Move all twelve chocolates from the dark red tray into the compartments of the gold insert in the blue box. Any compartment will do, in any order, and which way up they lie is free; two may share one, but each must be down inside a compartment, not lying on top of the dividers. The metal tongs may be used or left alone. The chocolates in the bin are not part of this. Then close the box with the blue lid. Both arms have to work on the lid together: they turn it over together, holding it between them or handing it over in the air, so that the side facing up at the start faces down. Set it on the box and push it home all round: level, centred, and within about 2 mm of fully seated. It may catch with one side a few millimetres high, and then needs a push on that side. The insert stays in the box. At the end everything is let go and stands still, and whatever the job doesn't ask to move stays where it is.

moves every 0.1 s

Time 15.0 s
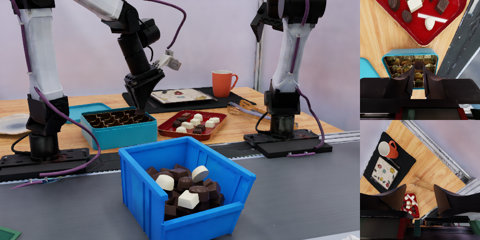C516 R577523562521574564583521448085 L474565507533594513541498409024

L499499504
hold
hold
hold
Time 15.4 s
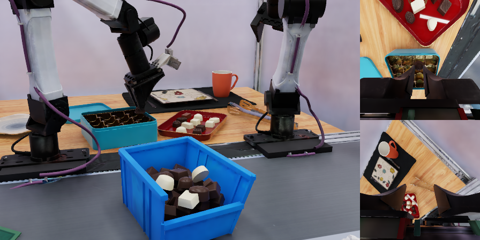C516 R577523562521574564583521448085 L474564508533593515542500409024

hold
hold
L502513500
L504524501499499500500
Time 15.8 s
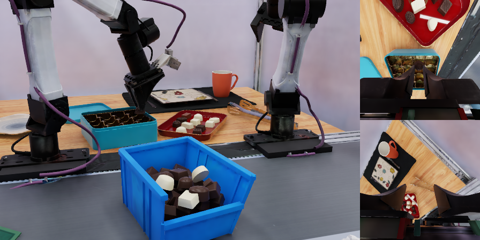C516 R577523562521574564583521448085 L474566508533593515543500410024

L504529501
L504529502
L505518503
L505508504
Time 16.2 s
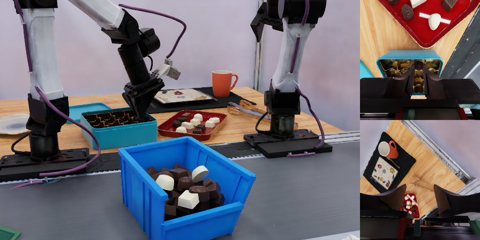C516 R577523562521574564583521448085 L474572507532594514544499410024

L505508503
L504508503
L504508503501501500514
L504508503500501500506
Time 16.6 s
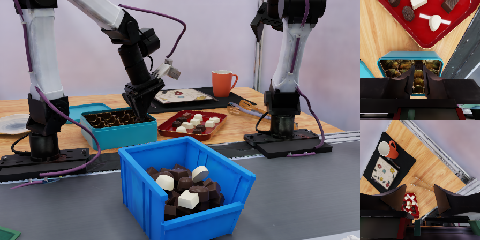C516 R577523562521574564583521448085 L474572508532593515544499410030

L503508502
L502504500
hold
L501499498
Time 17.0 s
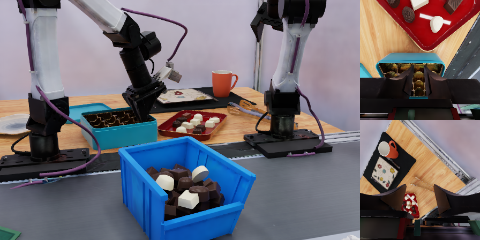C516 R577523562521574564583521448085 L475574508532594515544499410030

L500499498
L501486498
L501473499
L508464500500493500500
L516456503501484499500
L523463502502477499500
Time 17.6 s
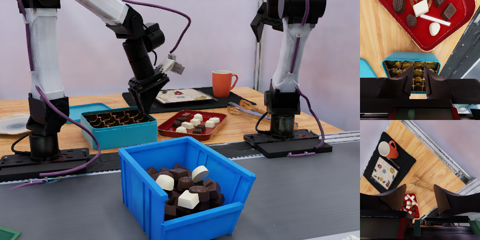C516 R577523562521574564583521448085 L478567509531593517549500413030

L525472500500473500500
L527485500499470501504
L529495501498468501500
L531503502499467501505
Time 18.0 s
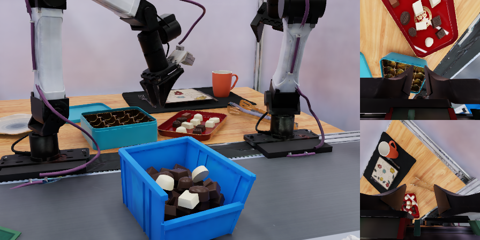C516 R577523562521574564583521448085 L488563508526593524568500426033

L531505503499466501500
L532505505501466500500
L532506507502466500500
L531508506502466500500
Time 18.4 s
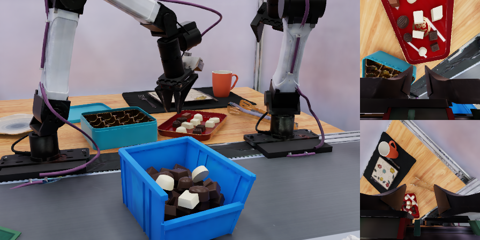C516 R577523562521574564583521448085 L498568508518594529585500447035

L530508506502466500500
L520504506502474500500
L516503506502476500500
L513502505502478500505
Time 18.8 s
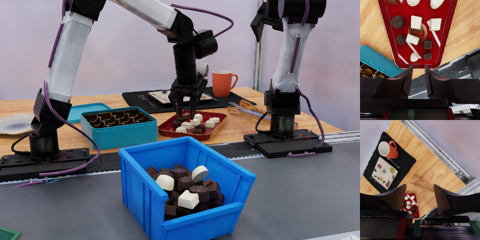C516 R577523562521574564583521448085 L506572508511594532594500465035

L515502506503479501505
L511502505502483501500
L507503502502489502500
L504502503502493501500
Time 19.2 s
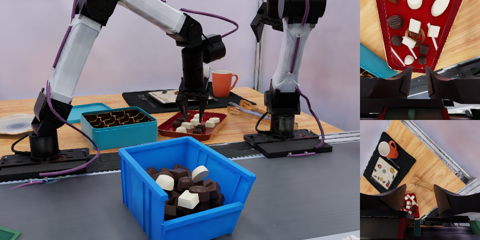C516 R577523562521574564583521448085 L510574509507594534598500481039

L504501504503495501500
L506501505503496501500
L507502504503497501500
L508501505503497501500
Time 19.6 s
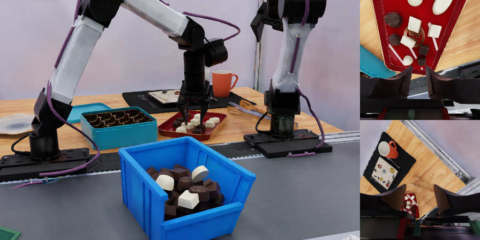C516 R577523562521574564583521448085 L511577508505594533598501482039

L508500505503497501500
L507497506503497500500
L505495506503498500500
L503494506503498500500
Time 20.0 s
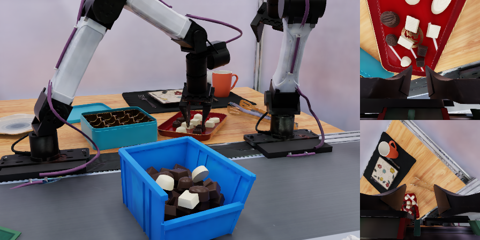C516 R577523562521574564583521448085 L512578508505594533599501483039

L503494506503498500500
L502494506503498500500
L502494506503498500500
L502495505503498500500
L500497503
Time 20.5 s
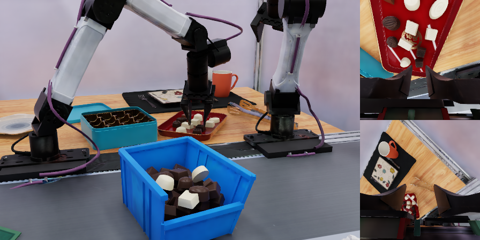C516 R577523562521574564583521448085 L513577510505593535599500484039

hold
L498501499
L499501499
hold
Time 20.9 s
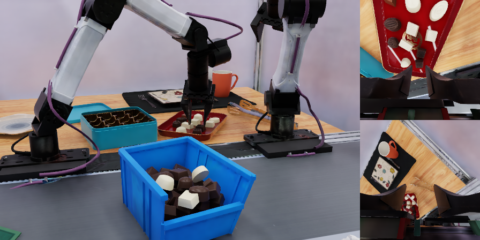C516 R577523562521574564583521448085 L513577510505593536599501485039

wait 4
L501503498
L501506496
L501508495500499500500
L500511496
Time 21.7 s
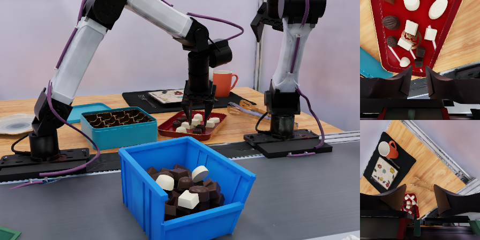C516 R577523562521574564583521448085 L514577509505593536599501485039

L498514498
L497514499
L497513500
L496513500
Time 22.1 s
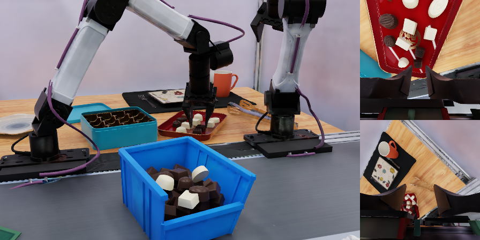C516 R577523562521574564583521448085 L514578509504593536599501485039

L496512499
L495512499
L495510499
L495509499
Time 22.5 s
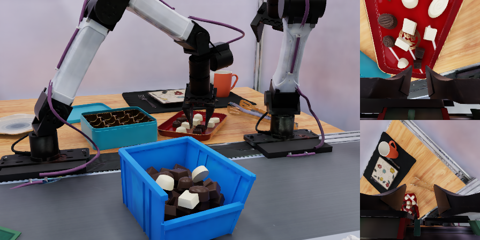C516 R577523562521574564583521448085 L514579509505593536599501486039

L495509499
L495509499
L496508499
L498504500
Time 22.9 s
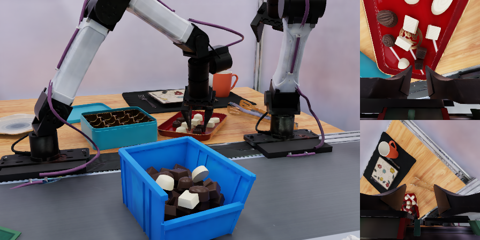C516 R577523562521574564583521448085 L513581508504593536599502486039

hold
hold
hold
hold
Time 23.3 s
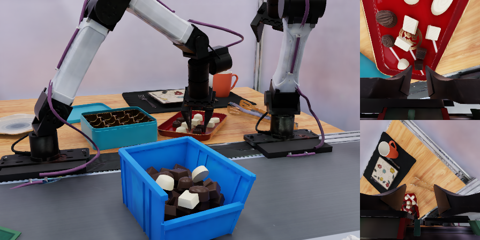C516 R577523562521574564583521448085 L513581508504593536599501486039

hold
L499500500499500500474
L499500500499500500474
L500500499499500500481
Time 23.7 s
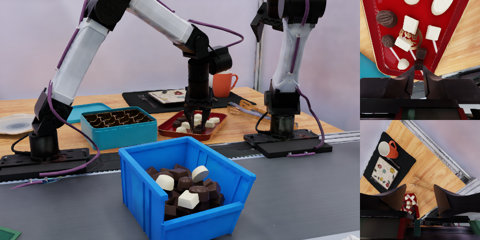C516 R577523562521574564583521448085 L513581508504593536599501486024

L501500498499501500490
L500500499499501500490
L500500499499500500490
L499487499499501500490
L499474499499502500490
L492463501500510500490
L488453504500518498490
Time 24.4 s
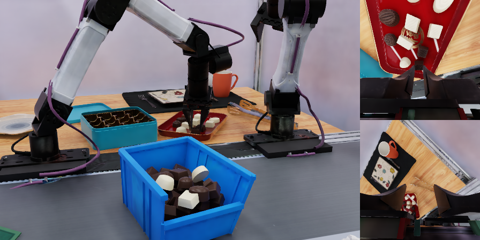C516 R577523562521574564583521448085 L512579508503594535598504483024

L479450507501524497490
L470451510501528497490
L463461510500530498490
L462470508500532499490
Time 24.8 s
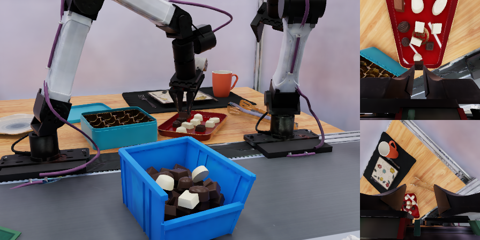C516 R577523562521574564583521448085 L503568511511594533592502462024

L464477507500533499490
L466480507500533498490
L468482509501534496490
L468484510501534495490
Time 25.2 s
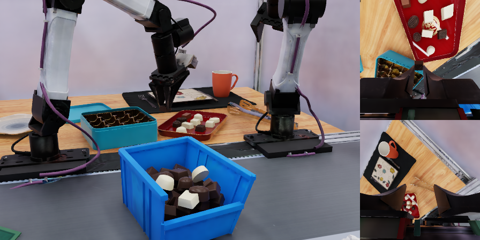C516 R577523562521574564583521448085 L489565513517595526580503439024

L467487509502535495490
L469488509502534495490
L481489506502528495490
L485491505502525494490
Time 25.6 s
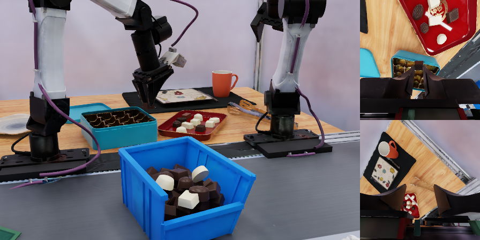C516 R577523562521574564583521448085 L478564516523595520563501422024

L487494503502523495490
L484496501501522495490
L488494503502518495490
L493495502502513494490
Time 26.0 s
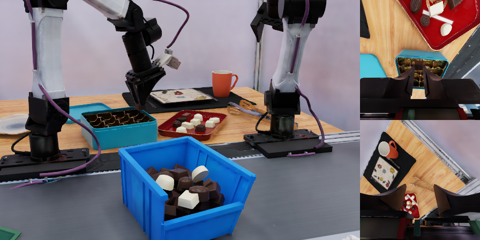C516 R577523562521574564583521448085 L473565517526595516551500414024

L496497500501509495490
L497498500501507495490
L499498502502505494490
L499498503502504494490
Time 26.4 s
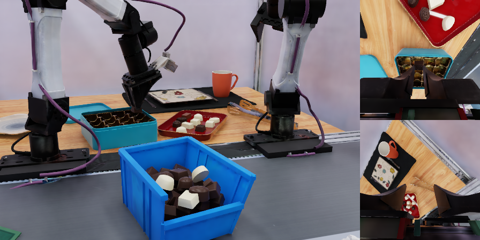C516 R577523562521574564583521448085 L470567516527595513546499411024

L499498504503503494490
L501496505503503494490
L503493505503503494490
L505491504503503493490
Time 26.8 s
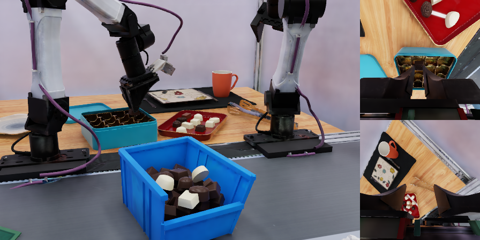C516 R577523562521574564583521448085 L468569516526596513546500411024

L506491504503503494490
L506491503503503494490
L506491503502503494490
L505492502502502495490
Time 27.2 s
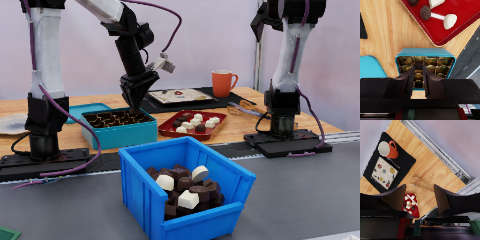C516 R577523562521574564583521448085 L469567517530594514544499410024

L503494501501501496490
L502498501
hold
hold
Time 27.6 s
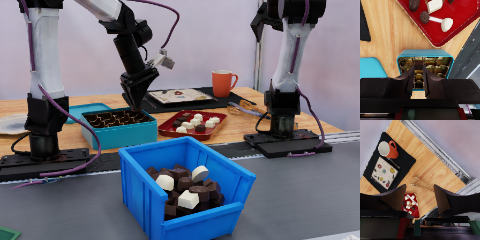C516 R577523562521574564583521448085 L470566517533593515544499410024

hold
L499502499
L499502499
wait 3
L500510500
L500520500500501501490
L500524500
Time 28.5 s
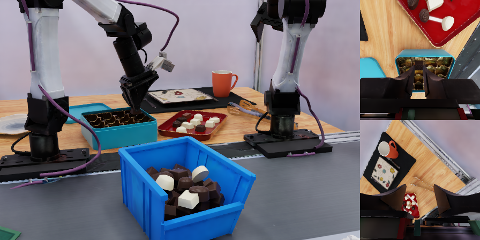C516 R577523562521574564583521448085 L469569517533593514544499410024

L501524502
L503515504
L503508504
L503503504
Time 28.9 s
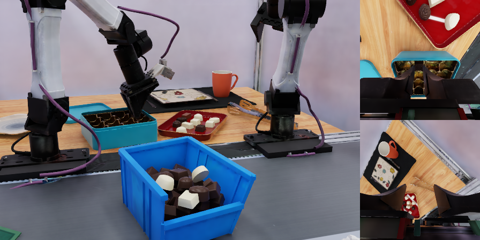C516 R577523562521574564583521448085 L469573517532594514543499410024

L502502502
L501503501500500500514
L500503500500500501507
L500503500500500501505
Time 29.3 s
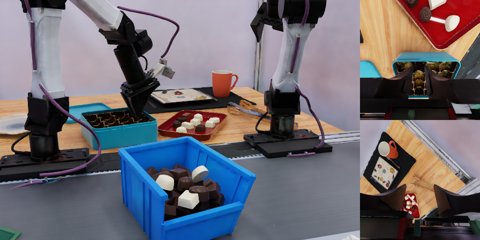C516 R577523562521574564583521448085 L470573517533593515543499410033

L500503499
L500503499
hold
hold
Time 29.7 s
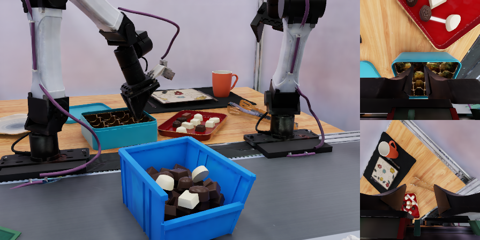C516 R577523562521574564583521448085 L470574517533593514543499410031

L500487500
L500474501
L509463500500507500500
L520454501501514499500
L533461499501520499500
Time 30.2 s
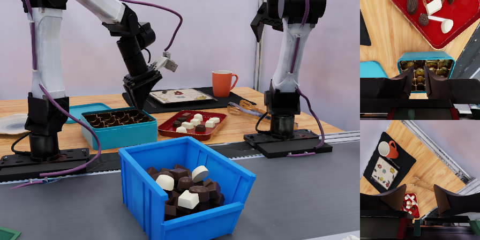C516 R577523562521574564583521448085 L473566519533593514538501408031

L539476493499524500500
L541494488497525501504
L541502487496524501500
L542503490497524500505
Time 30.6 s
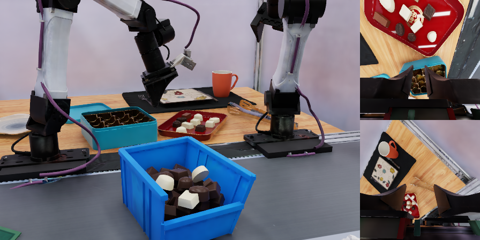C516 R577523562521574564583521448085 L485565517533594505515500401034

L545500494498524498500
L546501495499524497500
L545503494499524497500
L544504493498524497500
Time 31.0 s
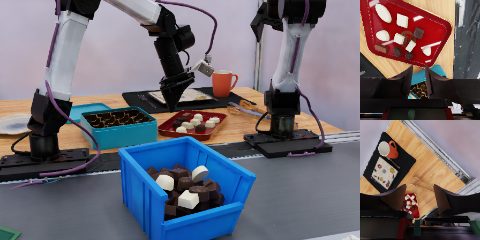C516 R577523562521574564583521448085 L499569516534594498493500400036

L544504494498524497500
L531500495498517498500
L527500494498516498506
L522498493498515498506
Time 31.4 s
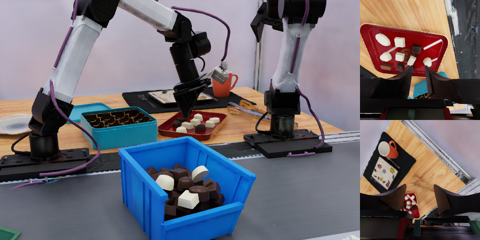C516 R577523562521574564583521448085 L509573516533594492475500403039

L525498494498515498500
L521498494497512498500
L516500492497509498500
L512499493497506498500
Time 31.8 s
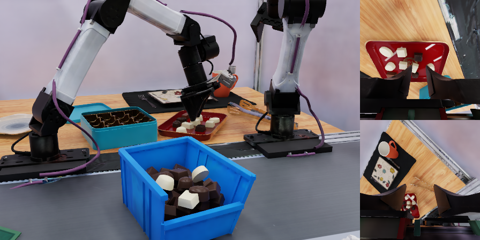C516 R577523562521574564583521448085 L514575516532594489466500406041

L510498494497504498500
L512498495497503498500
L513499496498502498500
L513498496498502497500
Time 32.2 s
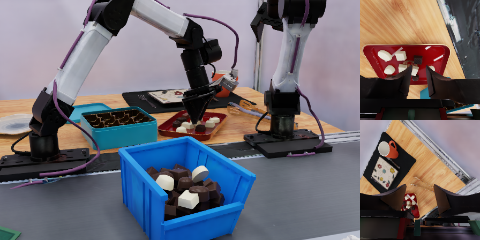C516 R577523562521574564583521448085 L515577515531594488464499407041

L513498496498502497500
L511495497498501497500
L510493498498501497500
L509492498498501497500
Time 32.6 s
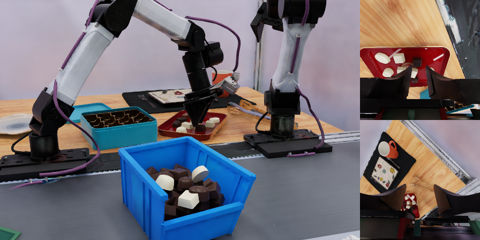C516 R577523562521574564583521448085 L516579514530595487464498407041

L509491499499501496500
L508491498498501497500
L508491498498501497500
L507492498498501497500
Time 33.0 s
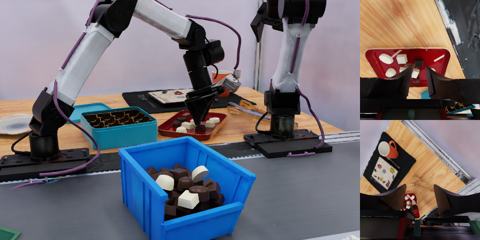C516 R577523562521574564583521448085 L518578515532594487463500407041

L504495497
L499499496
L498500497
L498500498
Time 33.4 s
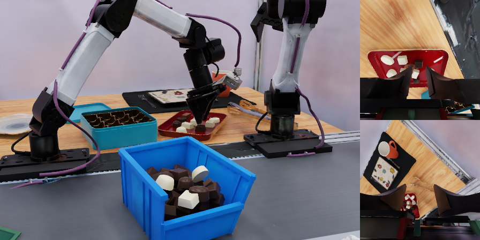C516 R577523562521574564583521448085 L519577514533593485463498407041

hold
hold
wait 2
L499503501501503500500
L498506502501506500500
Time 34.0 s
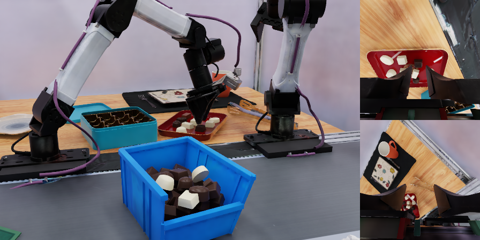C516 R577523562521574564583521448085 L519577514533593485462498408041

L497507502501508500500
L497510501500506500500
L497513500499504501500
L497512499
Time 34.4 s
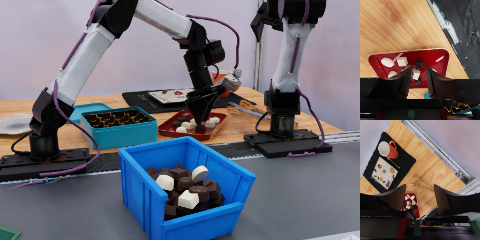C516 R577523562521574564583521448085 L519578514533593484456500410041

L497512499
L498510499
L498509500
L498508500
L497508499
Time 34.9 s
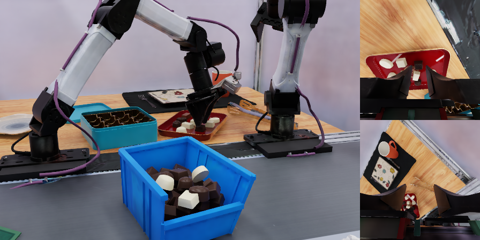C516 R577523562521574564583521448085 L519579514532593483455499410041

L497507499
L498507499
L497507499
L497506499
L498505500
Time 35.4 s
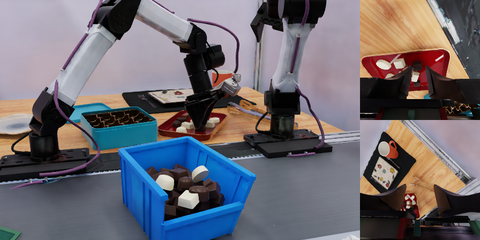C516 R577523562521574564583521448085 L518581513531593482455497411041

L500502501
L501500502
hold
hold
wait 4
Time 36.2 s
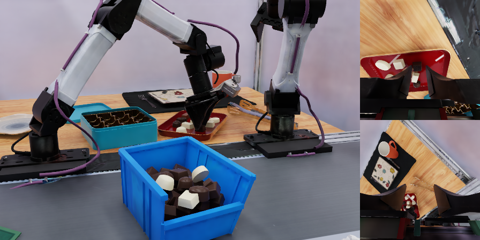C516 R577523562521574564583521448085 L518581513531593482455497411041

L500499501501500500472
L500499501501500500472
L500499501501500500480
L499499501500500500490
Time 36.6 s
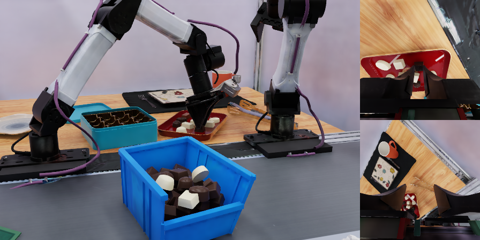C516 R577523562521574564583521448085 L518581513531593482455498411025

L499499501500500500490
L499499501500500500490
L499487500
L498474500500499500490
L491463499501492499490
L485454498501486499490
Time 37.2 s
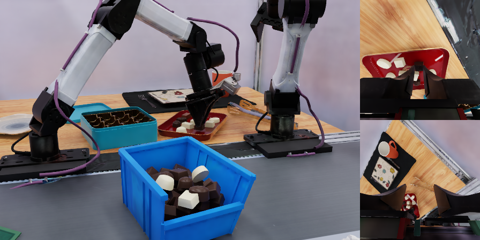C516 R577523562521574564583521448085 L517579514531593482457497410025

L473453496501480499490
L464454494501476499490
L458462493501474500490
L458469494502473501490
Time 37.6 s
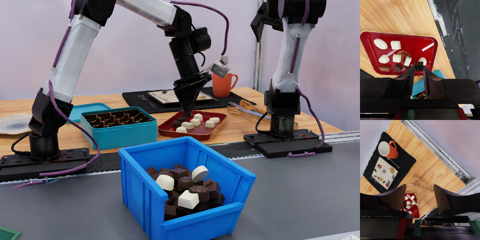C516 R577523562521574564583521448085 L507568511534593487475496403025

L459476496503473501490
L460480497503473500490
L459485497503473500490
L458487498504473500490
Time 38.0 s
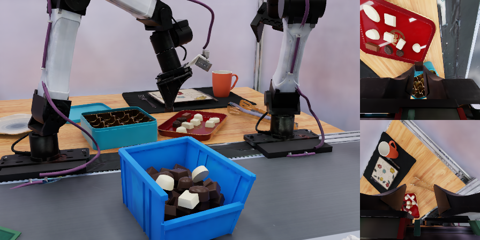C516 R577523562521574564583521448085 L494564507535594494497495400025

L458490499504473500490
L459491499504473499490
L459493499504474499490
L460493499505474499490
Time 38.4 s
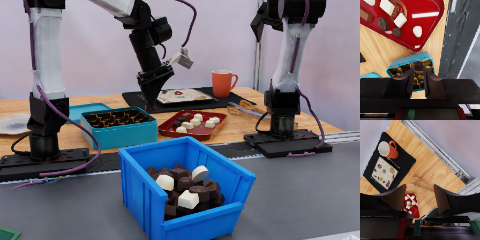C516 R577523562521574564583521448085 L480563505535594503520495402025

L472494501505481500490
L476497502504483500490
L479501503504485500490
L477506501503485501490
